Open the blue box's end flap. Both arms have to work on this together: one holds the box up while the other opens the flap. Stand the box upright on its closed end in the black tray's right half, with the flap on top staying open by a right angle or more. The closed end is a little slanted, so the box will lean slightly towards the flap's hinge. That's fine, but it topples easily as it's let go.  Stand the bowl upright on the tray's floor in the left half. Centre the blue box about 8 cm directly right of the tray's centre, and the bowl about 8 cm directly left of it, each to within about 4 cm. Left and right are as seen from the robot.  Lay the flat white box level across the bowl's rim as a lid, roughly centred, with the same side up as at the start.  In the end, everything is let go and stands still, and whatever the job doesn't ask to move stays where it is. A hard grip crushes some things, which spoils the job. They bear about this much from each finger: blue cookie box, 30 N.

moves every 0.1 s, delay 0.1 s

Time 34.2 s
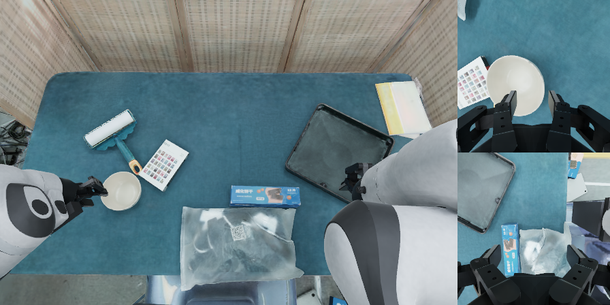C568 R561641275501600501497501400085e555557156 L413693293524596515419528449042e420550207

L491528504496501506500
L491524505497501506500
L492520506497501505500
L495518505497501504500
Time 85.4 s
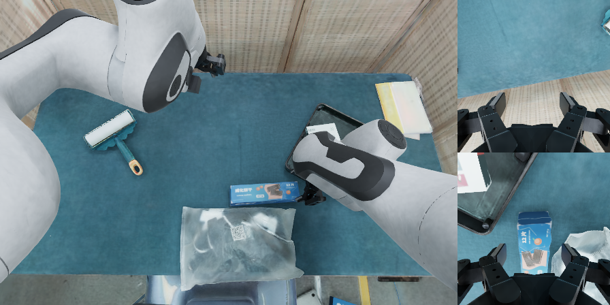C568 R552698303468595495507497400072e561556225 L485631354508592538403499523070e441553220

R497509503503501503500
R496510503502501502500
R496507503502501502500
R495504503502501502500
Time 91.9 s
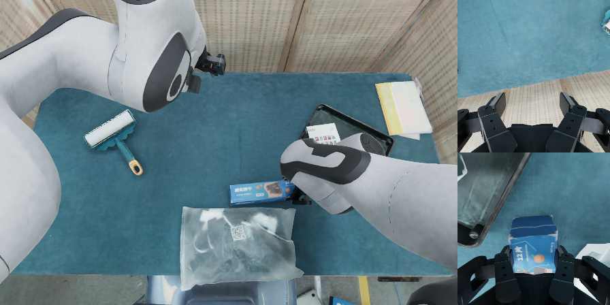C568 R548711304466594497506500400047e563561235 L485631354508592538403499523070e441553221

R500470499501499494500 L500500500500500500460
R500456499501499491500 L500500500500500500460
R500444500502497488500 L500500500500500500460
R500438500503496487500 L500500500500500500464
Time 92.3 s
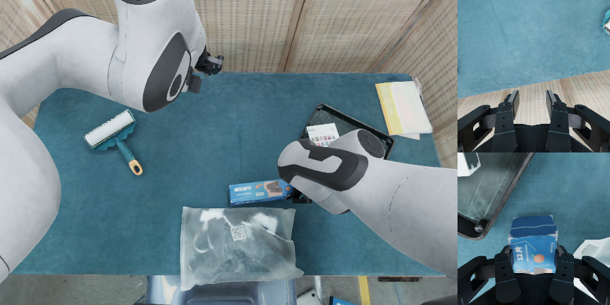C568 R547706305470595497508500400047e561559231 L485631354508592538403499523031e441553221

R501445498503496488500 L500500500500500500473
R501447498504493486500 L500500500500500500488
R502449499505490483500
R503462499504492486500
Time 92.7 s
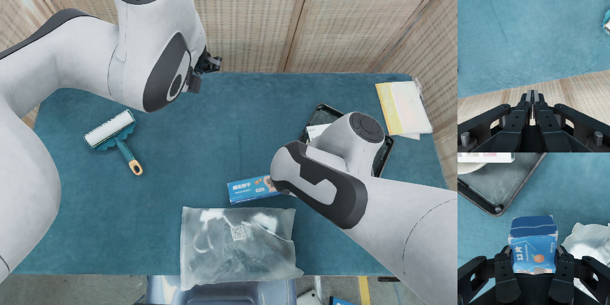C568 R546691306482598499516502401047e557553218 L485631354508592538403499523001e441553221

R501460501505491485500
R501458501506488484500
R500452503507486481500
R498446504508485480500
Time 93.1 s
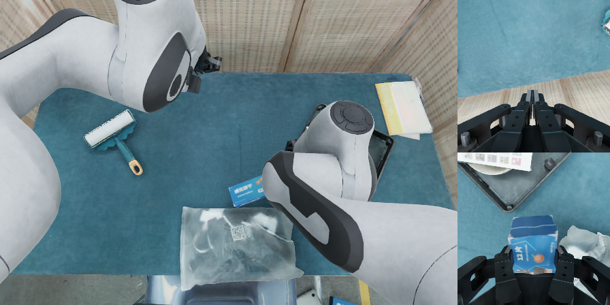C568 R545680307496600503529504404047e554551209 L485631354508592538403499523001e441553221

R497443505509485479500
R498441507509484479500
R498443509509485478500
R499445510510486478500
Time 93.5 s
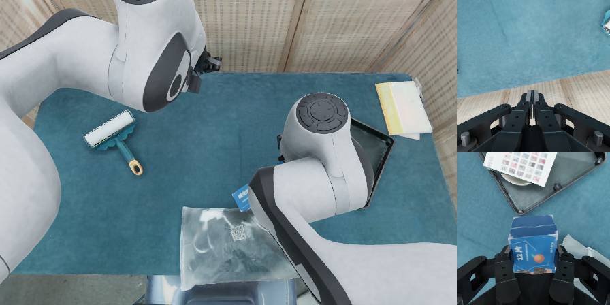C568 R543667308513599511548503412047e552549198 L485631354508592538403499523001e441553221

R497451512512488478500
R496457513513489478500
R494465515515492478500
R493471516517493478500
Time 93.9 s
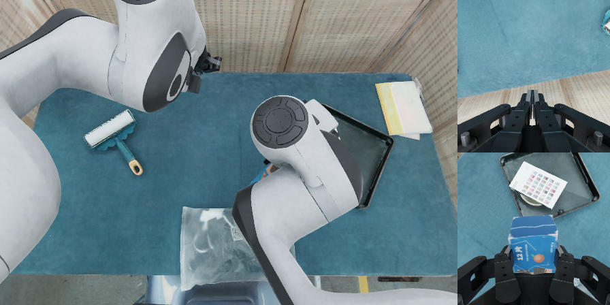C568 R541654310530592524561501421047e549549190 L485631354508592538403499523001e441553221

R492475518519495478500
R493477519520495479500
R493478520520494480500
R494480520520493481500
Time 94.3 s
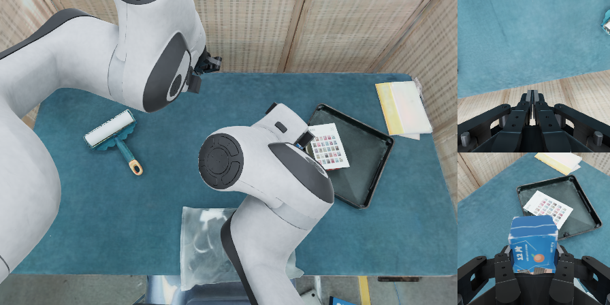C568 R536649314546579542568500427047e546549189 L485631354508592538403499523001e441553221

R493483520520491484500
R492486520520488486500
R490489520519485489500
R489492519518482491500
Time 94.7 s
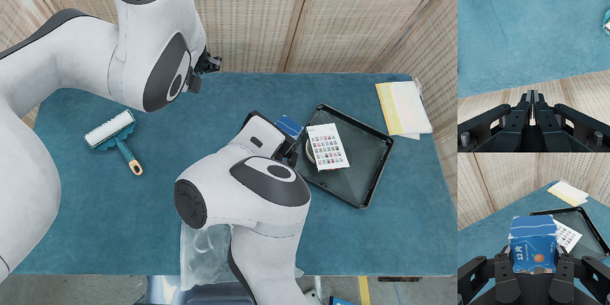C568 R533645319552560560576500435046e544550188 L485631354508592538403499523001e441553221

R489494517516482493500 L515500497
R490495515514483494500 L529501493
R491494514513486495500 L539501491
R490493514512486496500 L545502490
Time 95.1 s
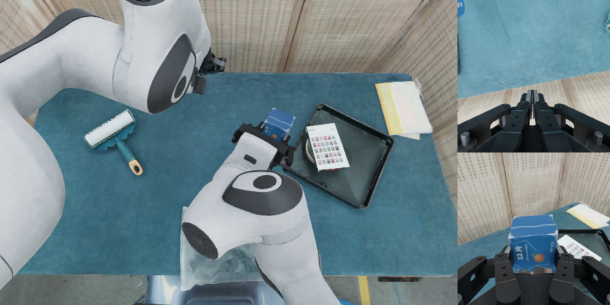C568 R529645323544546577587501450046e543550189 L489631353509592537403500523001e442553221

R488494514512485496500 L546502492
R488495514511485497500 L541503494
R488497514512485496500 L540502495501499503499
R487498515512484496500 L539502495502499503499
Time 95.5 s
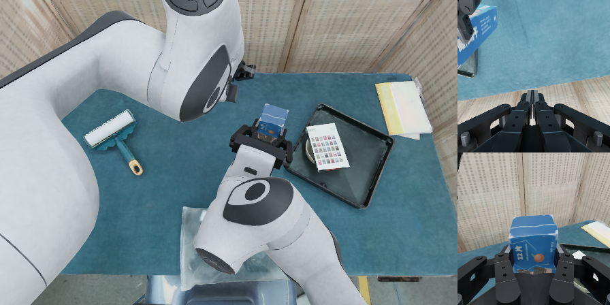C568 R527643325534535587593500464046e542550189 L504631349511593536403503524001e445553221

R488499515511486497500 L534502496502499504499
R492499513508491499500 L530502495502499504499
R494498511505495500500 L525502496502499504499
R496497509503497501500 L521501497503499503499
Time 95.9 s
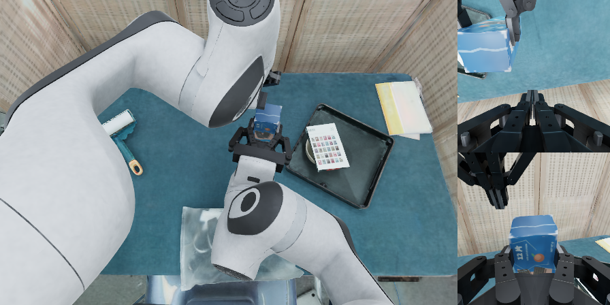C568 R524644327524527593597498475046e543550191 L516632345511593535403503523001e449555222

R496496508503498501500 L517500498503499503499
R496495508503498502500 L510500500503500503499
R496495508503498502500 L507500500503500504499
R497496508503498501500 L505500499503500504499
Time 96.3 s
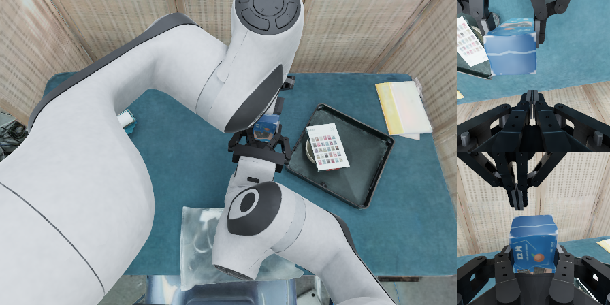C568 R524644327523526594597498476046e543550191 L522633343511593536403503523001e451555223

R498497507 L505500498502499503499
R499499505 L506500498502499503499
R499501503 L506501498502499503499
R499501502 L506501498503500503499
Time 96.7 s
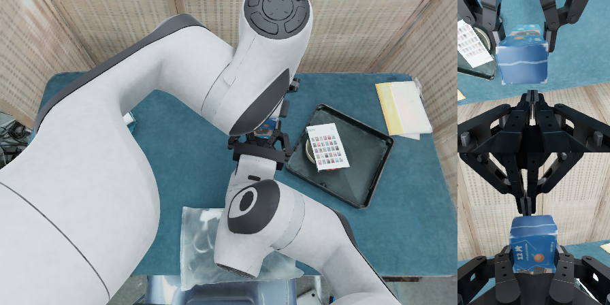C568 R524643329522524595597500477046e542550192 L524633342511593535403503523001e451555223

L505501499503500503499
L502500501503500503499
L500500502503499503499
L498500503503499503499
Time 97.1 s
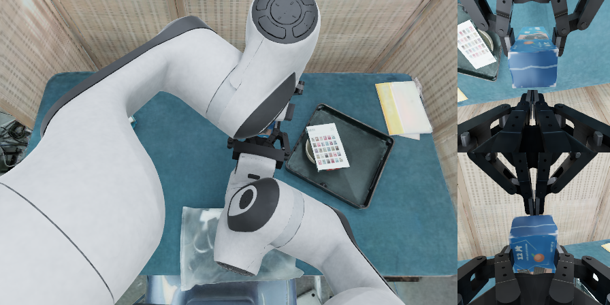C568 R523643329522524595597500478046e543550193 L526633340511593535403503523001e452555222

L498500503503499503499
L498500503503500503499
L499500502502500503499
hold
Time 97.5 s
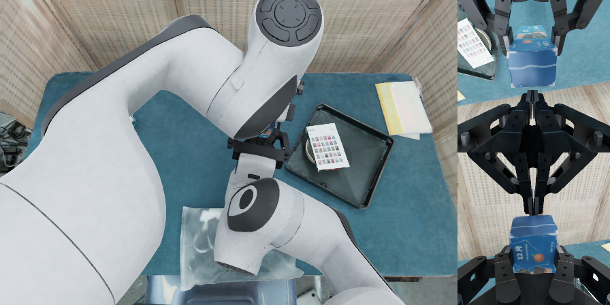C568 R523643329522524595597500478046e543550193 L526633341509593537403501523001e452555222

hold
L499500502
L499500502
L499500502
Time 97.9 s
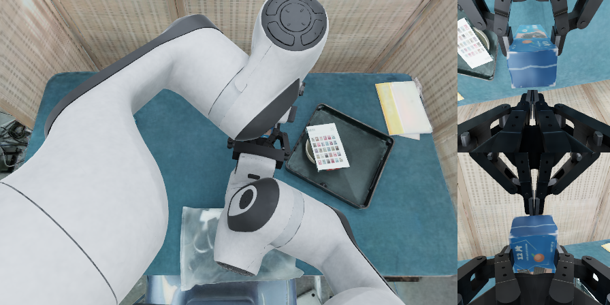C568 R523643329522524595597500478046e543550193 L526633341508592538403500523001e452555222

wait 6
L499500497
L498501495
L497502492
L496503490
L495503488
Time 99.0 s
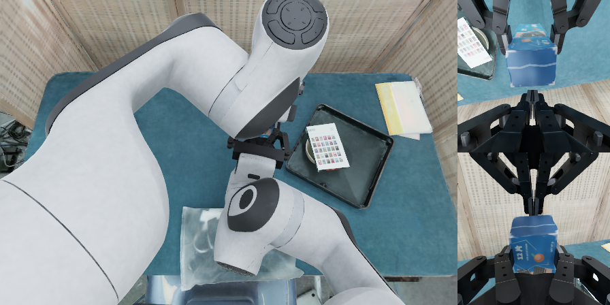C568 R523643329522524595597500478046e543550193 L526633341508592537403499523001e452556223

L494504486
L494502487
L495500488
L495498489
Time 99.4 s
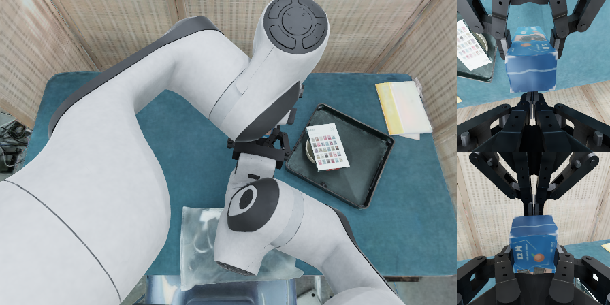C568 R523643329522524595597500478046e543550193 L526635340507593537403498523001e452555223

L495498489
L495498489
L495498489
L496497490
L497497492
L498499493
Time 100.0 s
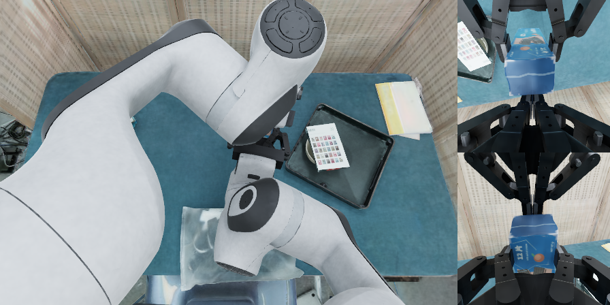C568 R523643329522524595597500478046e543550193 L525634339508592538403499523001e451555221

L498502495
R501498501 L499504496
R501497501 L500504497
R502496502 L500504498
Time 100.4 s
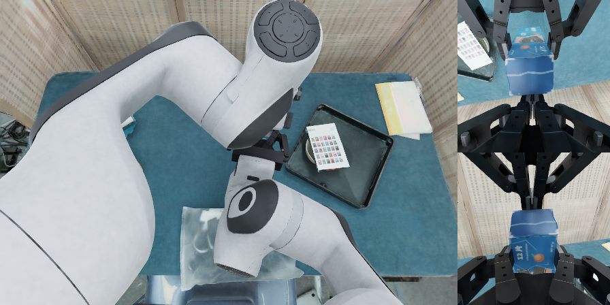C568 R523644328521525595598499478046e543550193 L524633338509592538403500523001e450554220

R502496502 L500504498
R502496502 L500502497
R502496502 L500501496
R501497502 L499498495
R501497502 L499496493
R501498502 L499494492
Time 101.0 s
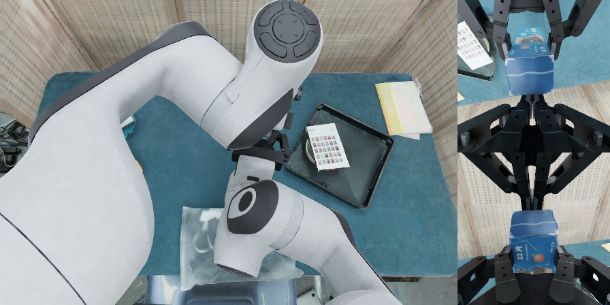C568 R523644328521524595598499478046e543550193 L524632338509592539403500523001e449554220

R501498502 L498492490497500501499
R501499502 L498491488492500502499
R501499502 L497491487486500504499
R501499502 L498495490487500504499
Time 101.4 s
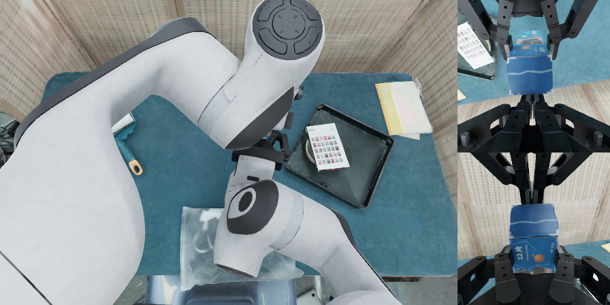C568 R523643328521524595598499478046e543550193 L524629336508592538403500522001e448553218

R503499502 L501499493489501502499
R503499502 L504504498492502500499
R502500502 L505506500493502500499
L506506500494502500499
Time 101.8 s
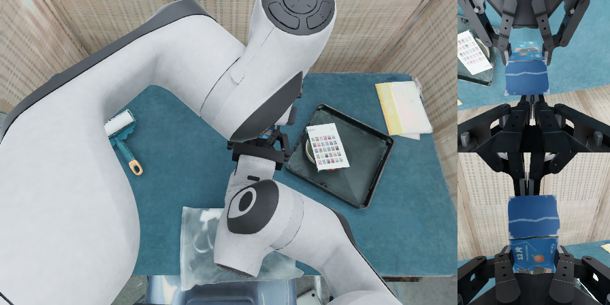C568 R523643329522524595597499478046e543550193 L522627334505594533402498520001e448553218

L507505502495503499499
R497504498 L509503504496503498499
R496506496 L509502506497503498499
R495506496 L507501507
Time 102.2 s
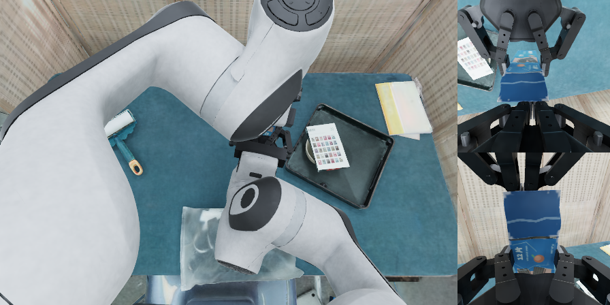C568 R524642330523523595597500477046e543550193 L522628332505596529402499522001e448553218

R495506496 L505501508
R496506497 L503501507
R498505497 L501499505
R500504498 L499498502
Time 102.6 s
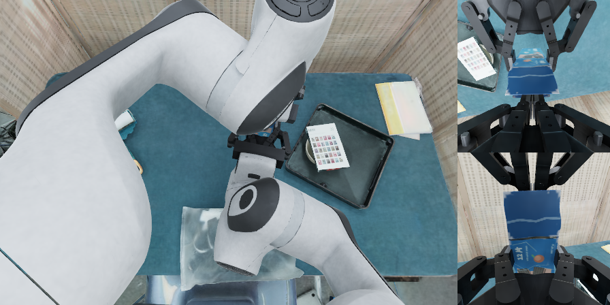C568 R523642329522523595597500478046e543550193 L524629334506596528403500523001e450554220

R501503499 L498497500
L498498498
L499499498
L499499497
